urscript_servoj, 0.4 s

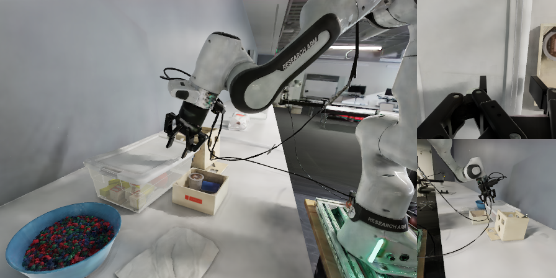R joints 13 -2 -5 -135 -19 153 -59, 585 69 142, 37 -9 -92, -92 10 -38, 54. Camera 347 609 362, 24 -93 -29, -96 -27 8
servoj([0.2274, -0.0369, -0.0875, -2.3484, -0.3282, 2.6778, -1.0285])
rq_move(98)

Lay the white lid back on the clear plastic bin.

servoj([0.2286, -0.0971, -0.0540, -2.2063, -0.4530, 2.3694, -0.9307])
rq_move(22)
